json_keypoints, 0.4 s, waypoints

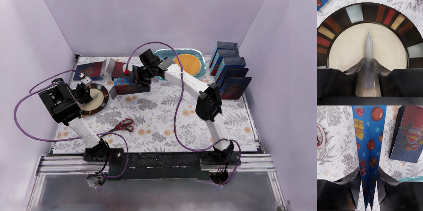R 348 137 173, 10 69 -72, 98 6 20, 27. L 337 440 33, 57 -46 -68, -62 -78 1, 16. Camera -220 27 942, 49 0 -87, 2 -100 1
{"right": {"points": [335.9, 54.1, 259.2, 325.5, 135.4, 168.5, 371.1, 138.5, 178.0]}, "left": {"points": [268.6, 495.2, 114.3, 325.8, 425.4, 33.2, 348.4, 453.7, 32.9]}}

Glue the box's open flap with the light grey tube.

{"right": {"points": [334.6, 55.2, 259.4, 337.4, 137.4, 171.5, 356.9, 138.7, 175.6]}, "left": {"points": [264.7, 498.5, 110.1, 318.3, 422.2, 29.5, 352.6, 466.9, 29.7]}}
